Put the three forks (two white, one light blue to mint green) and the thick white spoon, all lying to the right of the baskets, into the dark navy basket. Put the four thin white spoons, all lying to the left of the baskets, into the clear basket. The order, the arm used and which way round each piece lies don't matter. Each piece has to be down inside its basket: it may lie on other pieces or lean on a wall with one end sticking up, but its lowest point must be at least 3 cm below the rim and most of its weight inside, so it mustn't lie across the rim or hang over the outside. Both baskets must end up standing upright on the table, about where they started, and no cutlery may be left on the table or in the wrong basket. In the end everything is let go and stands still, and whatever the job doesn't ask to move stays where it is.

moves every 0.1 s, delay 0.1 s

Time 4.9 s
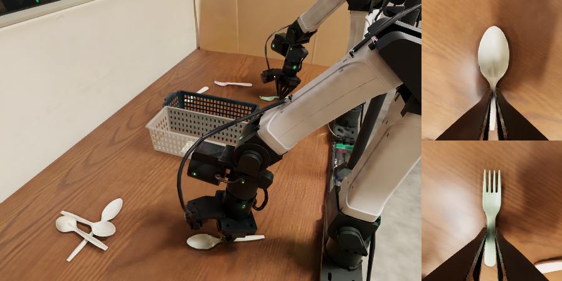C537 R569638493485599500481497598015 L507633336483598492487506599008

R500481500 L502480502
R500465501 L500464503
R497449506 L491450504502501505493
R491446514507500504490 L482449505502501509493
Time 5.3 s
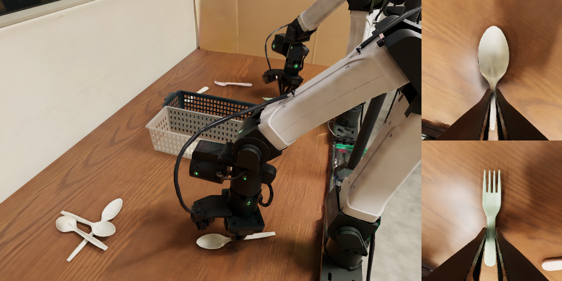C537 R571635490490599494482504598015 L512630336493599491488508599008

R489452515508500505490 L482455504502501509493
R492468510505500504490 L487471502501500507493
R494478507504500503490 L489480501500500506493
R494482506504500503490 L489484501500500506493
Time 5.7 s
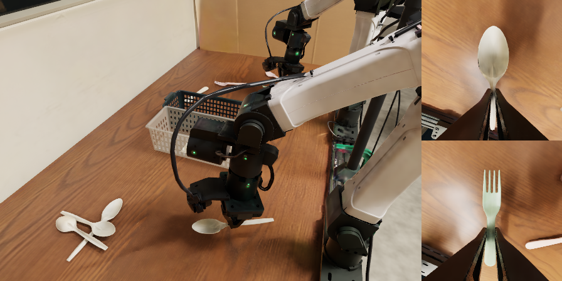C537 R570625492489599497482501598015 L510620337489599493488506599008

R494483506504500503490 L489485501500500506493
R494483506504500503490 L490485501500500506493
R494483506504500503490 L490485501500500506493
R495485506504500503490 L491488500500500505493
